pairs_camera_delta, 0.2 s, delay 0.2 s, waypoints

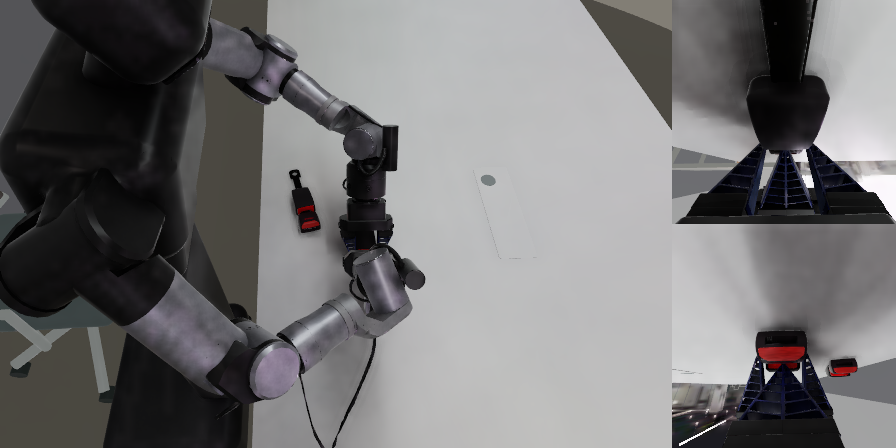R 71 68 1091, -3 -8 100, -100 3 -3, 0. L 72 83 1097, 2 93 37, 100 -4 3, 53. Camera 960, 0 -58 -81

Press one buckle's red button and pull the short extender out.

R: position x=+0 y=-7 z=+8 rotation rx=-0.1 ry=+0.4 rz=+0.2 | L: position x=+1 y=+0 z=+0 rotation rx=+0.2 ry=+0.4 rz=+0.1 grip=-41
